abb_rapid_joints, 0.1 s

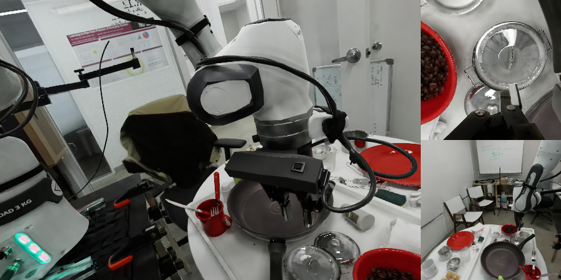R joints -19 33 -6 -132 9 164 -56, 453 -220 180, -2 -1 -100, -41 91 0, 29. Camera 244 -473 498, 30 89 -35, 87 -40 -28
MoveAbsJ [-18.8,32.9,-5.7,-132.1,8.6,164.0,-56.0], vmax, fine, tool0;
g_MoveTo 29.2;

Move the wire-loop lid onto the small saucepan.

MoveAbsJ [-21.0,36.5,-3.7,-129.8,9.5,166.3,-57.5], vmax, fine, tool0;
g_MoveTo 29.8;
